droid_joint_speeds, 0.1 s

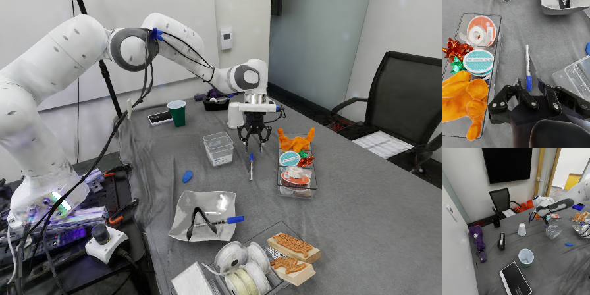R joints 7 62 -7 -64 -18 106 -46, 679 -65 52, -29 -41 -86, -82 57 0, 46. Camera 255 -726 608, 32 76 -57, 90 -43 -7

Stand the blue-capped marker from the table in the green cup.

[-0.02, -0.01, 0.03, -0.01, -0.03, 0.00, 0.01, 0.45]
